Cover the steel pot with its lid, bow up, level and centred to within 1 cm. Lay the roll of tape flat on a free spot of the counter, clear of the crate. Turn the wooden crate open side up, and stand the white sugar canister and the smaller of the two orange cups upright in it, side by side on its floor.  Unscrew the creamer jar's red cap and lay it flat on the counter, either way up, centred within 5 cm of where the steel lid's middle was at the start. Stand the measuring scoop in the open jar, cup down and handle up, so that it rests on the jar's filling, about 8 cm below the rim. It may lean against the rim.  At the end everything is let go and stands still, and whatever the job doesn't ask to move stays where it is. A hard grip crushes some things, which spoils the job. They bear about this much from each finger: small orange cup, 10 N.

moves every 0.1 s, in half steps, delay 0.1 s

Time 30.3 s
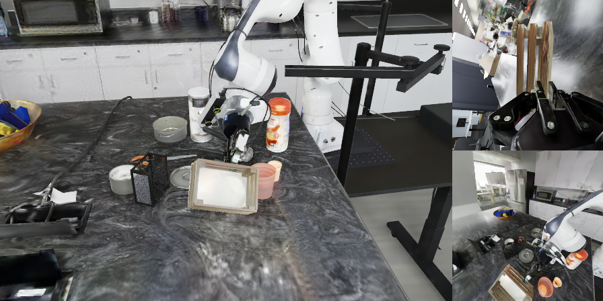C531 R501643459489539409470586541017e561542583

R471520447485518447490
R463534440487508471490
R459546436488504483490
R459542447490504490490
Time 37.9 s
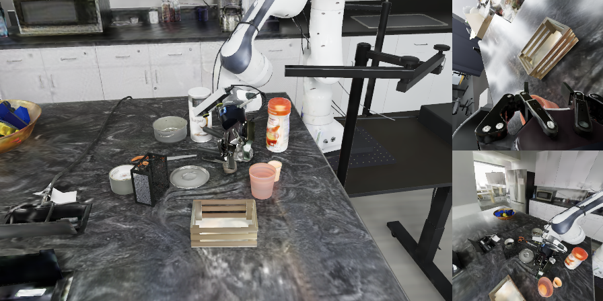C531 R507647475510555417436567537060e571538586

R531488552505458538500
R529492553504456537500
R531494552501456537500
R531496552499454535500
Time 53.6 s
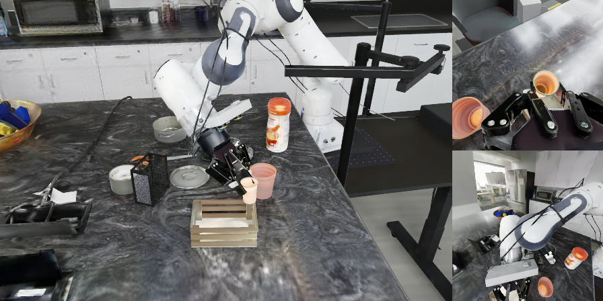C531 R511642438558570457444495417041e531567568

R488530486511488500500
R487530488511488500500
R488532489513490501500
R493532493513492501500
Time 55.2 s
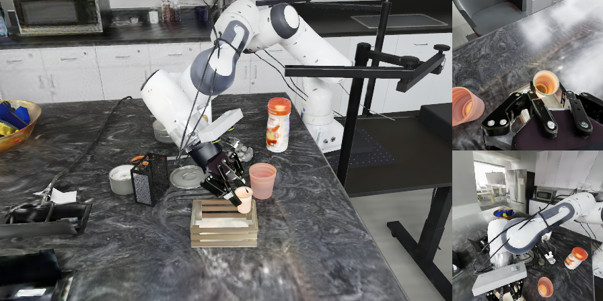C531 R508646435561572466451500413041e528577560

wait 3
R501530501
R501554501
R501560501
R500566500
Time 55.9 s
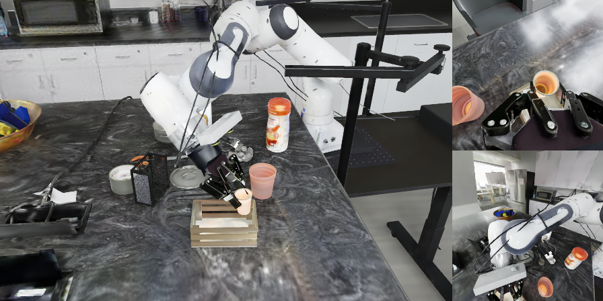C531 R508649436562571466451502413041e527578559

R498562496496500504500
R498554493494500506500
R500546494493500507500
R500538494495498509500
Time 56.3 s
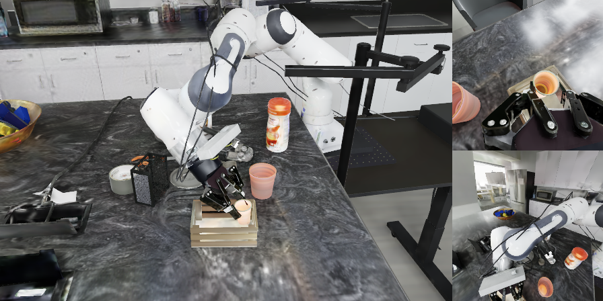C531 R508657436562571467450503414041e526581558

R500532497496498507500
R497528497496498507500
R497528497494498506500
R497528497494498506500
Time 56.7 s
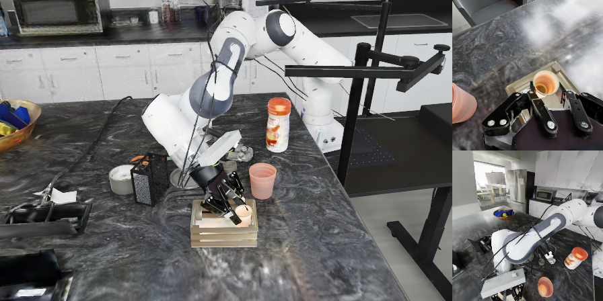C531 R508661436562571467450504413041e525583558

R498530496494498506500
R497524494493498507500
R497518494493500507500
R498512496493500507500
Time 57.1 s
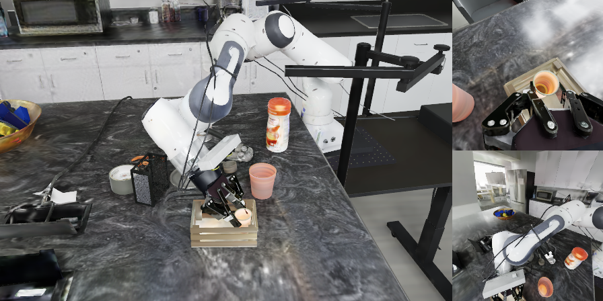C531 R508663436562571467450503413041e525584558

R500510497494498506500
R499508499494498506500
R499508499494498506500
R500506500496498504500
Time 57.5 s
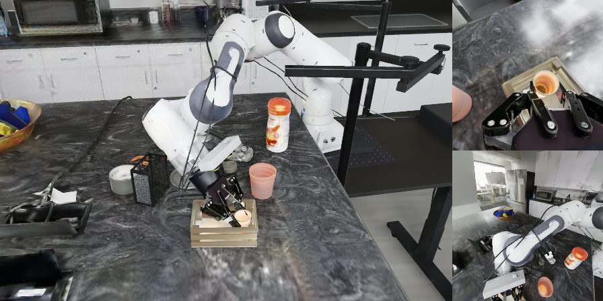C531 R507664435562571466450502413041e525584558

R501504501
hold
hold
hold
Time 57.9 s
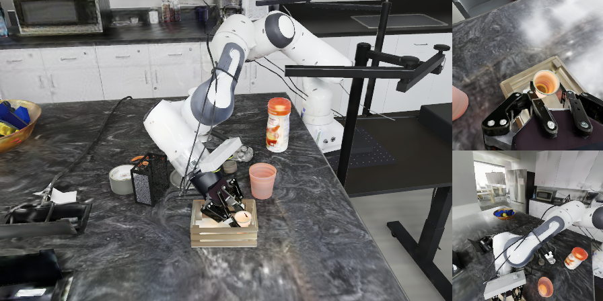C531 R508665435561571465451500413041e525584558

hold
hold
hold
hold
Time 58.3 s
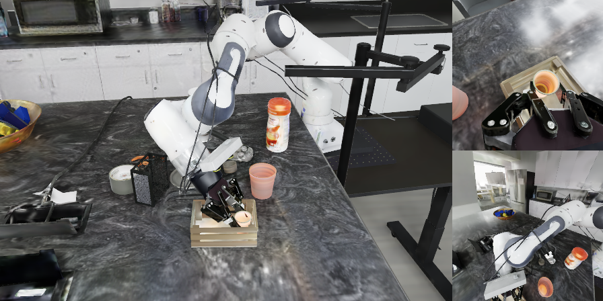C531 R507665435561572465451500413041e525583558

hold
hold
hold
R503498500500502500512
R503498500500500500512
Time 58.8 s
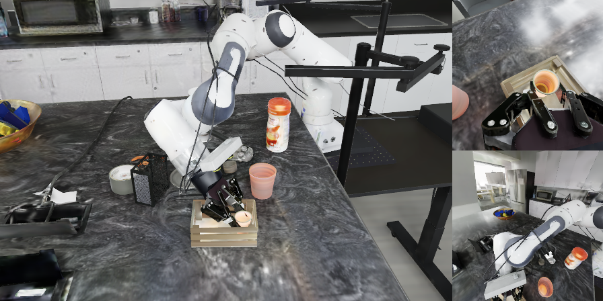C531 R507665435560572466451500413041e525583558

R503498500500500500510
hold
R500496497
R500496497
hold
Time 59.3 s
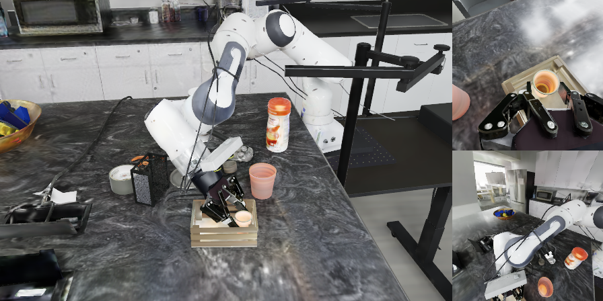C531 R508665436560572466451500413052e525583558

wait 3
R492480503
R482460507
R468422519
R457392533
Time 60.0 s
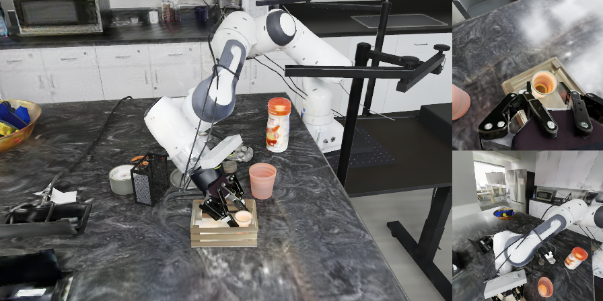C531 R507662435560572465450499413052e526581559

R453380566
R455380593
R463390614
R472400628504500496500
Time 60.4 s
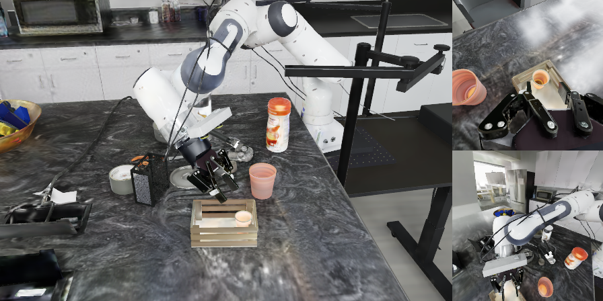C531 R499646443559572464450498414052e527574564

R482408635
R486410636
R491426627503496497538
R495440615503496497538
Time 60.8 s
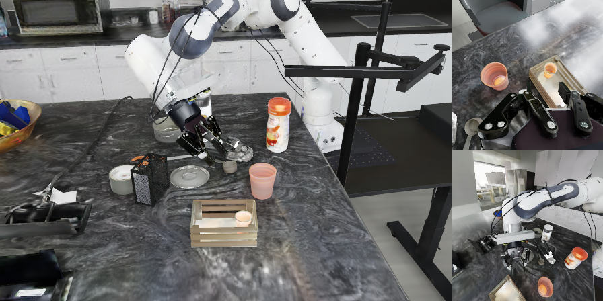C531 R493631461559572463449498414053e530563575

R498452603501496496536
R504468573501496496526
R502474574501496496517
R499476579501496496508
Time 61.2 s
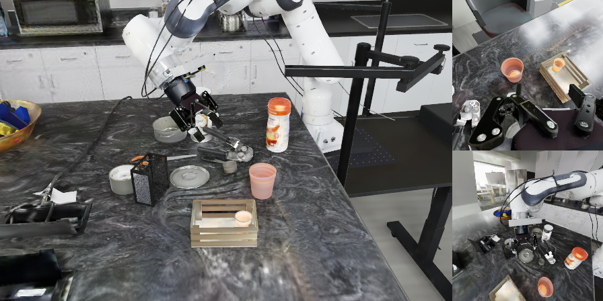C531 R490624474559572463448499414087e534557582

R493474591
R495478575
R492482581
R492488584
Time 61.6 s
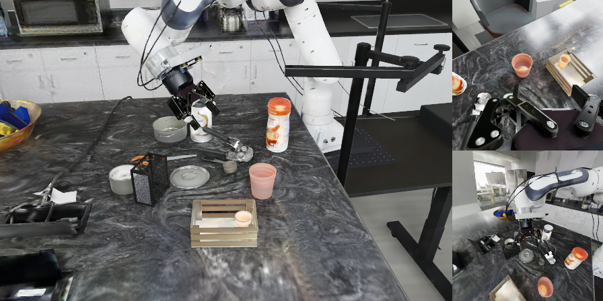C531 R487621485560571463448499414090e536554586

R489490595
R495490578
R493490579
R493492582
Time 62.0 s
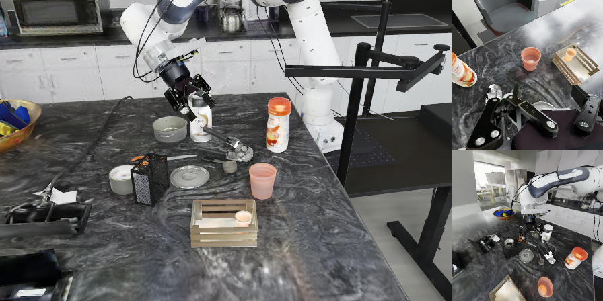C531 R484621496560571463448499414090e539551590

R491494594
R495494575
R493492579
R493492582
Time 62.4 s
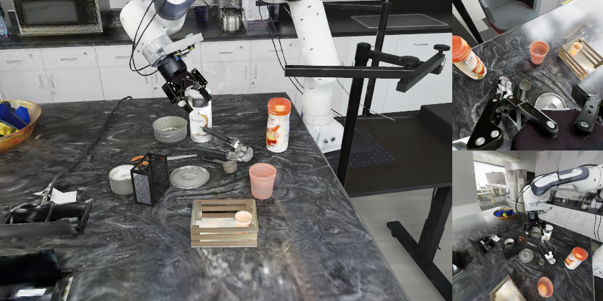C531 R481621508560571463448499414090e541549593

R491492591
R495494575
R492494578
R493496582
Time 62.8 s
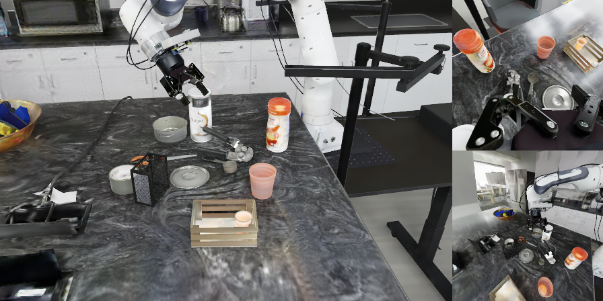C531 R478620519560571462448499415090e542548596

R489496592
R493498577
R490500582504496498500
R491502588504494498500
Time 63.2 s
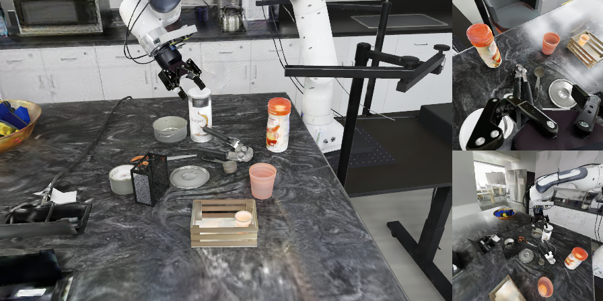C531 R475620530560570461447498415090e543548599

R488504599506494500500
R490502582506494500500
R490504585506494500500
R489508589507492498500
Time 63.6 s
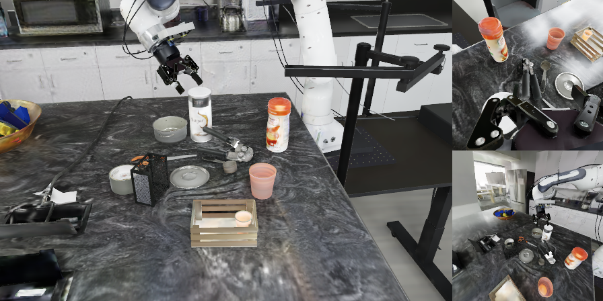C531 R473620541559570460446497416090e543548601

R486510595507492498500
R488508579507492498500
R487508571504492498500
R489510561504492498500
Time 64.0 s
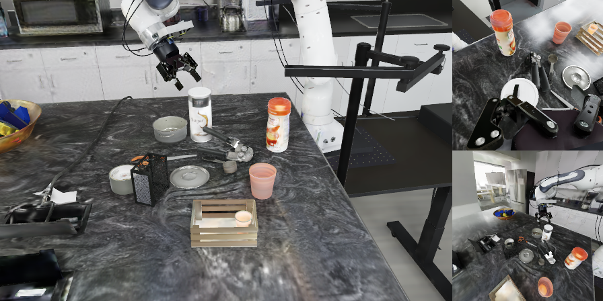C531 R471622552559570460446497416090e543548604

R488512555506492497500
R490512551506492497500
R490512545506492497500
R490510540504492496500
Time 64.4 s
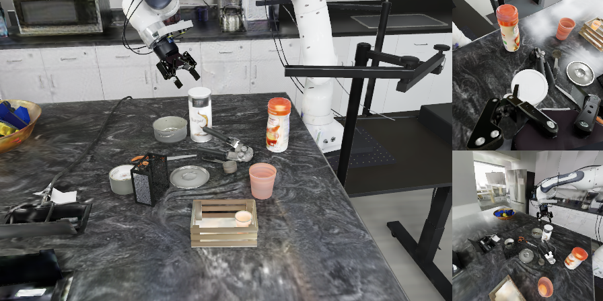C531 R469623559558571460446497416090e543548605

R491510536504492496500
R491510533504492496500
R488510533504492496500
R488508533504492496500
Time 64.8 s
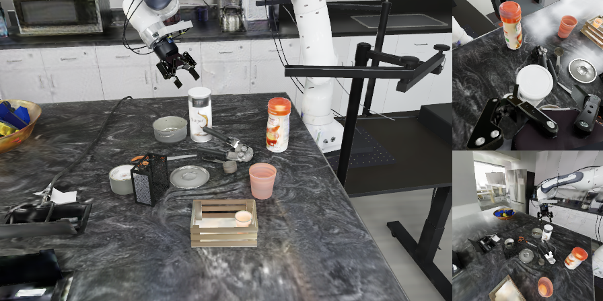C531 R469624562558571460446497416090e542548606

R489506529504492496500
R491504524504492496500
R492502520504490496500
R493502516504490496500
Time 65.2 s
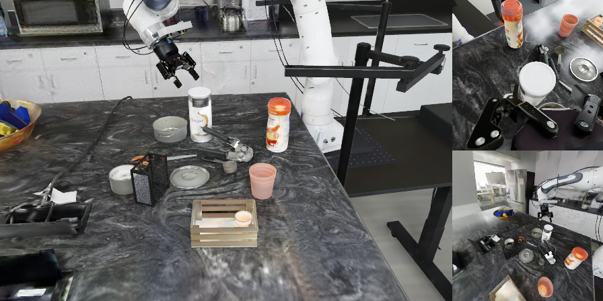C531 R469625564558571460446497416090e542548607

R490502510503492497500
R489500503
R492498500
R496496499
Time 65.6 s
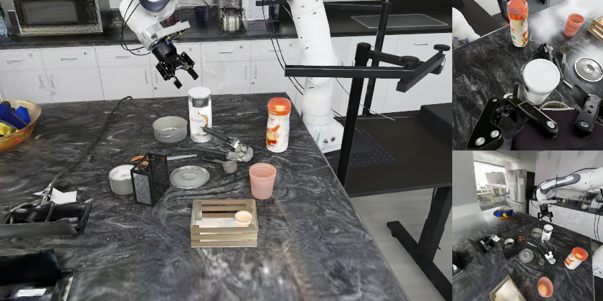C531 R468625566561570463449499414090e539550607

R500496500
R503496500
hold
hold
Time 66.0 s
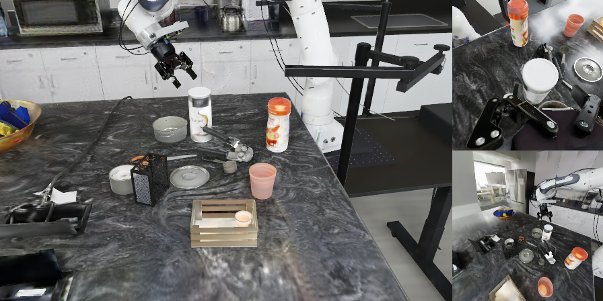C531 R467625566561570464450499413090e538551607

hold
R504500498
R504500498
R504500498
R504500498
R520520494
R532536489503502500500
R532540489
R529544484
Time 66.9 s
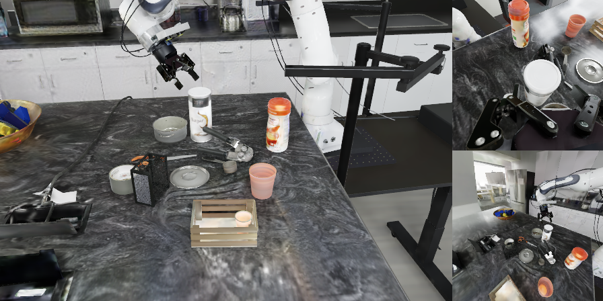C531 R469627565563569464450501413090e539550607

R525540485500504506500
R521538484499504507500
R519532485497502506500
R515526484497502506500
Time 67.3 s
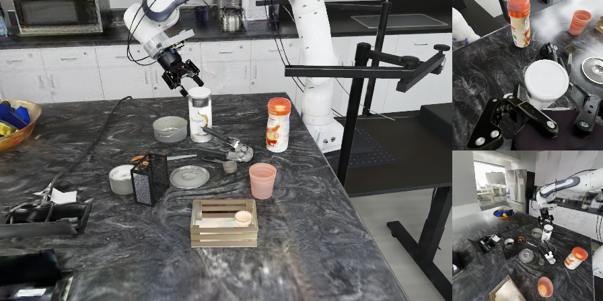C531 R473632564563569465449503414090e541549606

R511518486496502507500
R507516484496502507500
R507516484493502507500
R507518484493502507500
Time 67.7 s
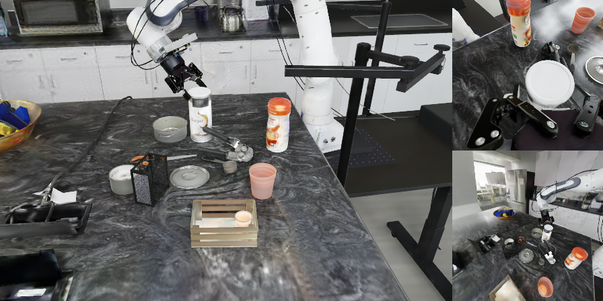C531 R475635563563570466449504414090e542548606

R508520483493500507500
R504514484493500507500
R501510484493500507500
R497504486493502507500
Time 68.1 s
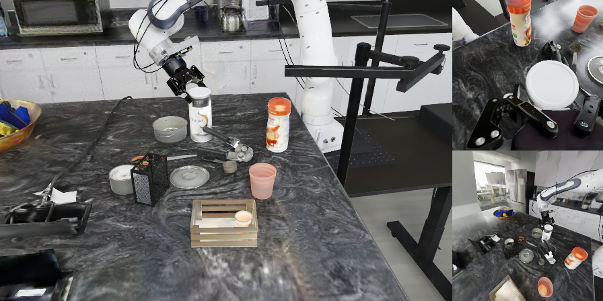C531 R477637563563570466449504414090e543548606

R495504487493502507500
R495502487492502506500
R495502487492502506500
R498502490493500504500
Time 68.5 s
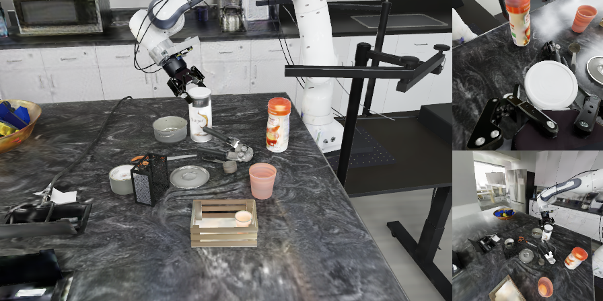C531 R477637562562570465449503414090e543547605

R498502496
hold
hold
hold
